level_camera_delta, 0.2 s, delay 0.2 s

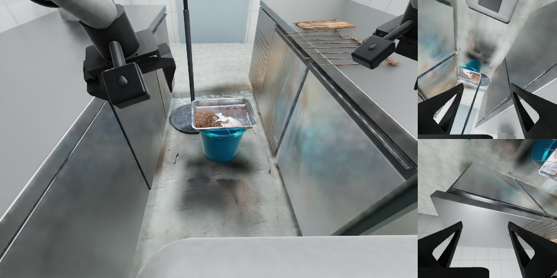R 385 177 364, 32 94 12, -32 -1 95, 89. L -119 186 302, 10 97 22, -93 17 -31, 89. Base. Camera 1090, 0 71 70, 100 0 0

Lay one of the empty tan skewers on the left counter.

R500500500500500500499 L500500500500500500500 B520503500
